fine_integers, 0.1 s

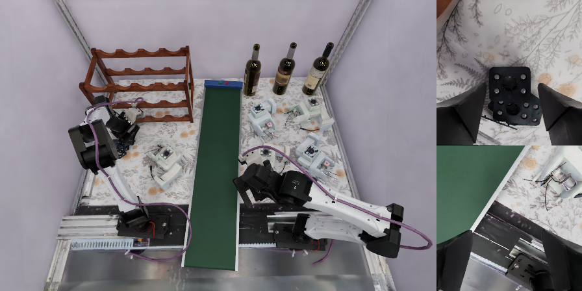R 114 -108 179, 46 33 -83, 58 -81 0, 87. L 375 457 29, 28 -25 -93, -65 -76 0, 67. Camera -166 -5 987, 48 4 -88, 7 -100 0
11430,-10763,17877,-27081,-8706,-8336,8740,37550,45670,2946,27717,-10261,5400,6740

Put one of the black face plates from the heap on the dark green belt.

11429,-10765,17884,-27060,-8722,-8356,8740,37550,45670,2946,27717,-10261,5400,5340
